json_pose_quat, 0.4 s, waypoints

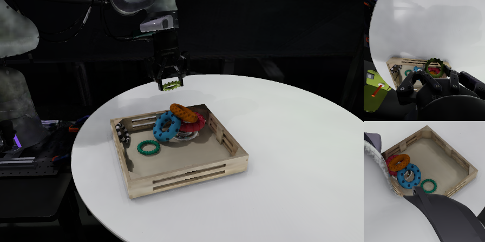R 507 1 113, 10 -20 -97, 92 40 2, 66. Camera 518 -846 508, 2 85 -53, 100 -3 0
{"arm": {"position": [0.507, 0.001, 0.113], "rotation": [0.100, 0.546, 0.830, -0.057], "gripper": 0.066}}

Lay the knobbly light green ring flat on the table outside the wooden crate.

{"arm": {"position": [0.486, 0.049, 0.064], "rotation": [-0.065, 0.535, 0.842, 0.034], "gripper": 0.025}}
